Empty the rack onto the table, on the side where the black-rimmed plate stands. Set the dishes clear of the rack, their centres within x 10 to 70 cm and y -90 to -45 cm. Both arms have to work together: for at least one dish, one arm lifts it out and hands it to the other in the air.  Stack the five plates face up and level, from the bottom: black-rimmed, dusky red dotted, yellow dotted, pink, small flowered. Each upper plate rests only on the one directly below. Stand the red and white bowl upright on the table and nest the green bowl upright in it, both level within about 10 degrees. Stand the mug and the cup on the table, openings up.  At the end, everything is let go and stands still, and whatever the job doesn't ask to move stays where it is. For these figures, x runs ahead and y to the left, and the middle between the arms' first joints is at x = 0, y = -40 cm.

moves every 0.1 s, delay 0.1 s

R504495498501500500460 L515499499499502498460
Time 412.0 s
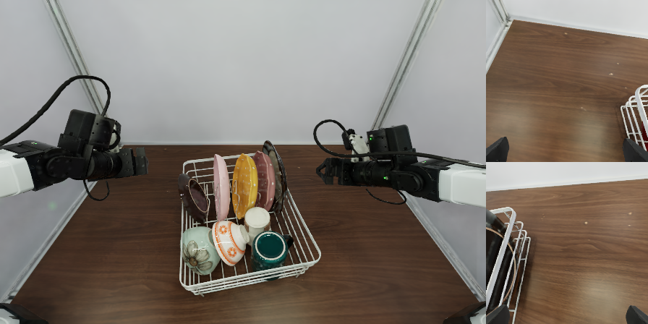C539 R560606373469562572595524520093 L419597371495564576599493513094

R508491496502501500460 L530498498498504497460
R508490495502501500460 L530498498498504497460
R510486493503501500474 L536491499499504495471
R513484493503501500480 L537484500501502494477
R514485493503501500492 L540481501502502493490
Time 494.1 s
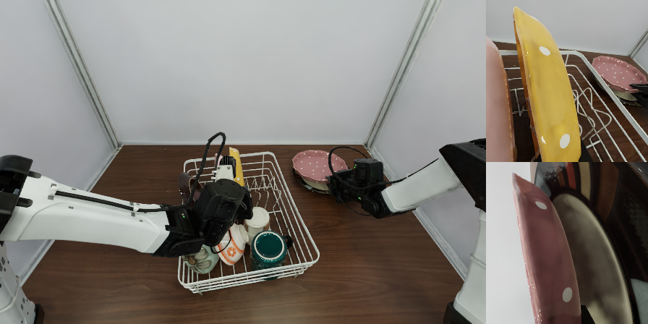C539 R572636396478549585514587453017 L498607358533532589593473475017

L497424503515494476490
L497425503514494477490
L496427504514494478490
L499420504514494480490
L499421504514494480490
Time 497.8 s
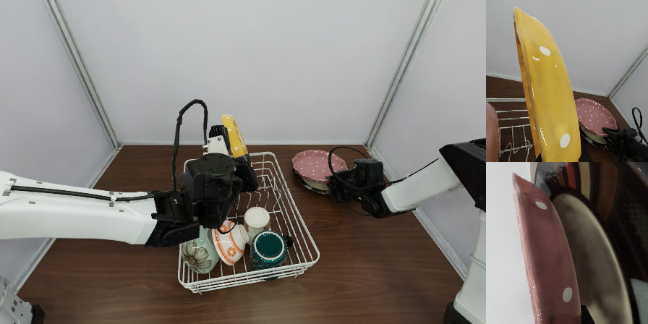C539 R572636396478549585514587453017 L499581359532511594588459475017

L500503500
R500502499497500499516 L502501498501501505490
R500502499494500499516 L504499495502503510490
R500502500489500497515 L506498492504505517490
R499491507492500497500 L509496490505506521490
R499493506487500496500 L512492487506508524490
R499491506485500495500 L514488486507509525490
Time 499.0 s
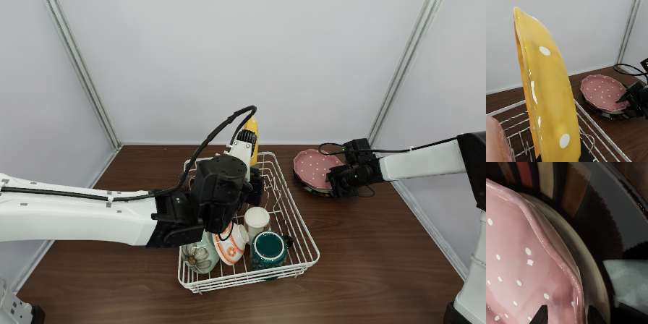C539 R573640392485583554523556420031 L505584354539520590591502460017

R505458488497501498500 L512487491509508522490
R505452487504501500500 L510489493508507520490
R500440490509499502500 L510491494507506520490
R495432501514496504500 L511492494507507521490
R490433515518496506500 L510492494507506518490
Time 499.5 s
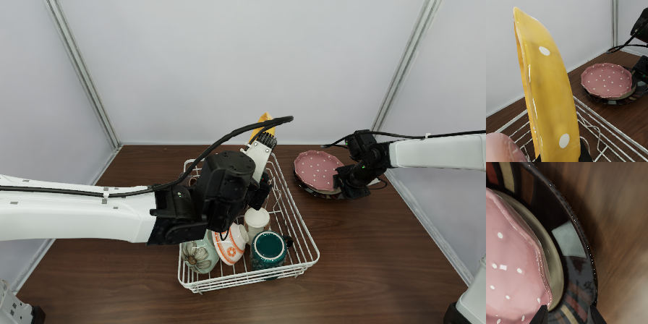C539 R576635378490593534527536411032 L508583351543524587583527452017

R481427523525491510500 L510494494507506519490
R480433532527493511500 L507493495506504513490
R481439537528495511500 L506492497505502509490
R478435533529492513500 L506491497505503510490
R478439532528492512500 L506489498505503509490
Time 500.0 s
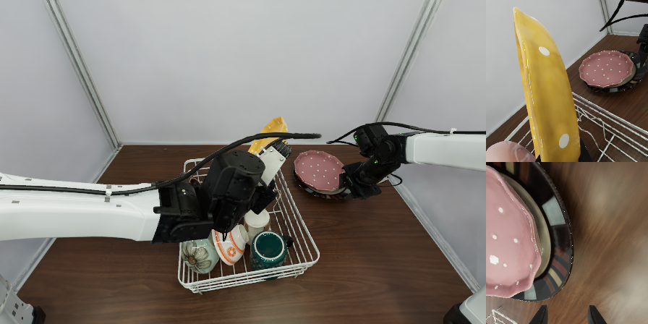C539 R575627372485594532532535412032 L510584350544529585573544448017

R473428526530487515500 L507489497507504513490
R476431532530490514500 L506489497506503510490
R479438534528493512500 L505489498505502507490
R477436530529490513500 L505490497505502510490
R477438529528491513500 L504489498505502509490
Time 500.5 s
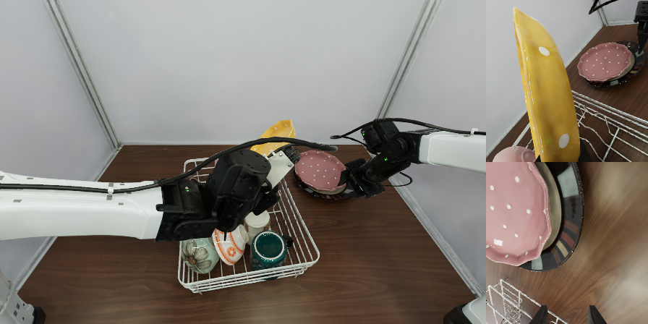C539 R571621369475591534538541417032 L512584349544532584564554446016

R473427523531487516500 L505488497507503513490
R476430527530490514500 L504488498506502510490
R479437530529492513500 L503489499505501507490
R477434526529490514500 L503489499506501510490
R478436526528490514500 L502489499506501509490
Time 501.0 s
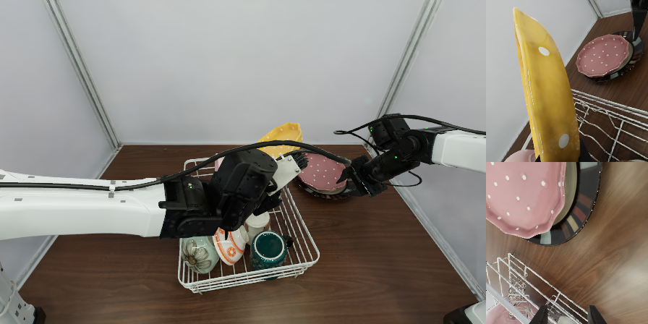C539 R567615365464587534543548423032 L513585348543534583554564445016

R473425519531486516500 L503488498507502514490
R477429522530489514500 L501488498506501510490
R474424518532487516500 L501487498507501513490
R478433521529490514500 L499488500506499509490
R479435522529491513500 L499488501506499509490
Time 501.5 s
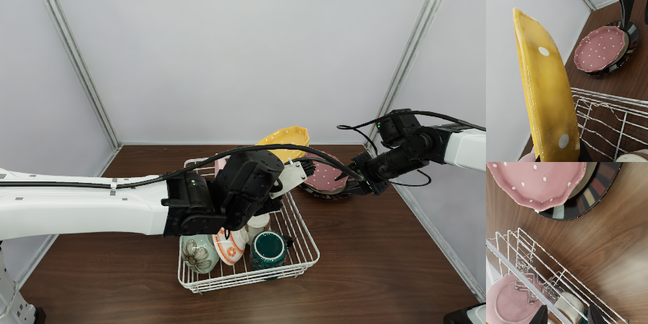C539 R563607361453581534547556431032 L514585347543538582542572445016

R477430517530488514500 L497487501507499511490
R480433519529490513500 L497487501507498509490
R476424514531487516500 L496486501508499513490
R479429518530490514500 L496486501507498509490
R480431518530490514500 L495486503507497509490
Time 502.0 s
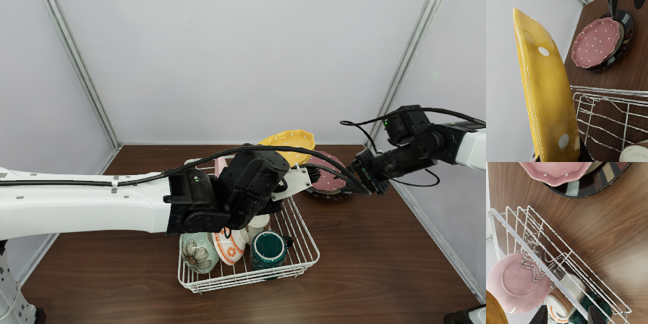C539 R559602358444576532549562438032 L515585346542541581530578446016

R478424514531488515500 L492485503508496512490
R480428517530490514500 L492484504508496510490
R482431519530492513500 L492484504507495507490
R480423516532489515500 L490484503508495510490
R481426518531491514500 L491484504508495508490
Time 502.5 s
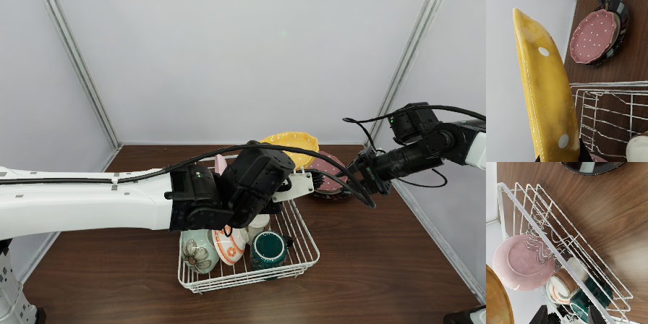C539 R557597354436571529550567444032 L515584346540543581519583447016

R483428520531492513500 L492484504507494506490
R486432524530495512500 L492485504507494503490
R486430524531495512500 L492485505507494503490
R486431524531496512500 L492485505506494503490
R487432525530496511500 L492486505506494502490
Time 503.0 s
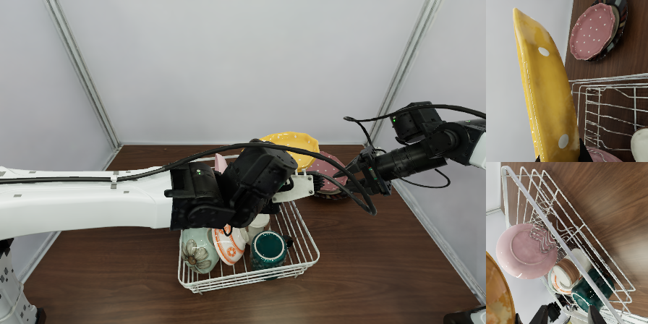C539 R555595352432568526550569448032 L514584346538543582513585449016

R488433526530497511500 L493486504505494501490
R484426519532493513500 L491487504507495506490
R483426520532493513500 L491487503506495505490
R484426520532493513500 L492488503505495504490
R487429523531495512500 L493491503504496502490
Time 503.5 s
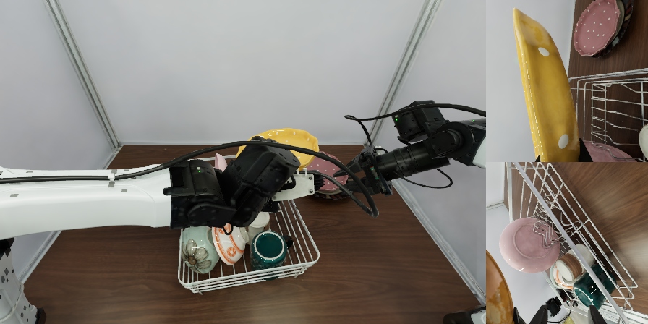C539 R554593350429566525549572450032 L513582346535542584510587452016

R488432524530496511500 L494494503503496501490
R488433525530497510500 L494495503503496501490
R485426519532494512500 L492493503504496505490
R486430519531494512500 L493494503504497505490
R486436514529492512500 L493493502504498508490
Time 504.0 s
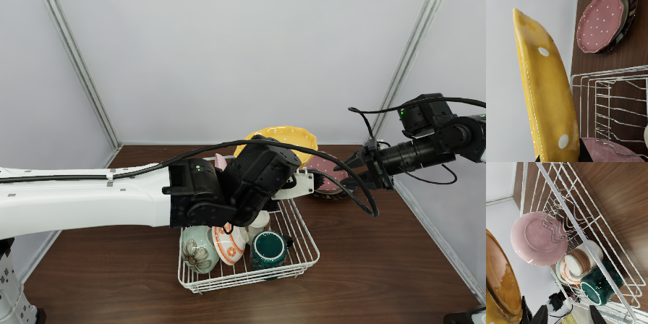C539 R552586350426561527547577457032 L512580346533541585509588454016

R487450513524493510500 L494495501503499507490
R483457515523493509500 L493495501503499509490
R480460516522494508500 L493495500504499509490
R478461517523494508500 L492495500504498510490
R479461518523495508500 L493496501503498509490
